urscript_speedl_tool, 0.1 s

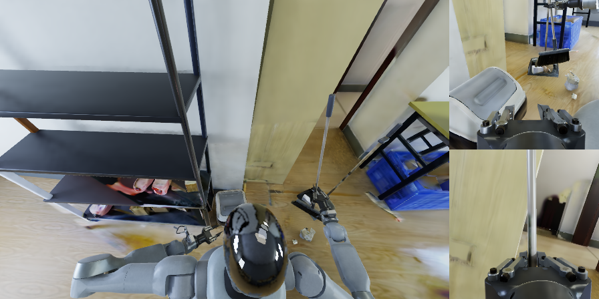R 578 994 538, 3 11 99, 97 -26 0, 12. L -35 1127 309, 77 41 49, 53 0 -85, 38. Camera 1491, -1 76 65, 100 1 0

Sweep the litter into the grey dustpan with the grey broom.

speedl(in_tool([0.005, -0.041, -0.107, 0.25, 0.04, -0.03]), a=5) # right
rq_move(255) # right
speedl(in_tool([0.000, 0.000, 0.000, 0.00, 0.00, 0.00]), a=5) # left
rq_move(153) # left
